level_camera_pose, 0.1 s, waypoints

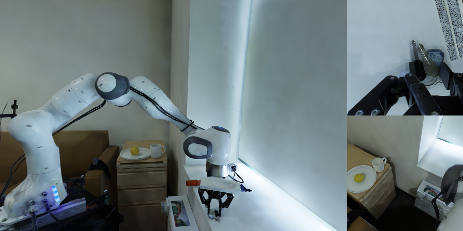R 164 482 630, -3 100 0, -97 -3 23, 40. Camera 496, 0 14 99, 100 0 0
R541621408497600500403497523040

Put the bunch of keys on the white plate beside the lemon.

R541621407496600499403496523000
